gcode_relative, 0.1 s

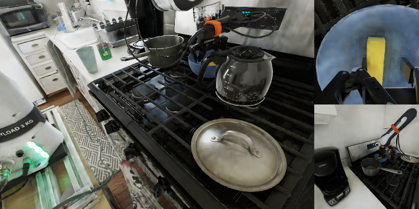R 641 -146 70, 10 -6 -99, -89 45 -11, 55. Camera 130 -511 367, 43 66 -62, 78 -62 -13

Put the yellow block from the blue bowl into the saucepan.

G91 G1 X0.0 Y-0.1 Z-0.6 A0.0 B0.0 C0.0 S55.3
